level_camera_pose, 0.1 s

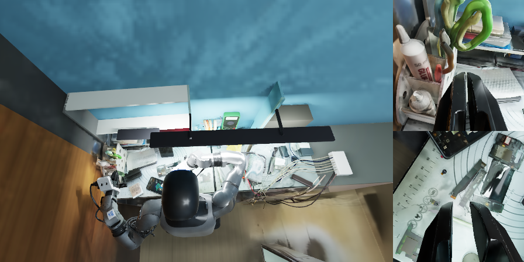R -68 932 199, -38 90 -22, -60 -6 80, 16. L -391 861 182, -15 35 93, 98 -8 18, 2. Camera 1046, 0 91 42, 100 1 0
R483733300462590478440494580016 L402715295485535593598492518002

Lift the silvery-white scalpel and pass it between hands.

R492738301482596480417495555016 L395716292474538589596499529000
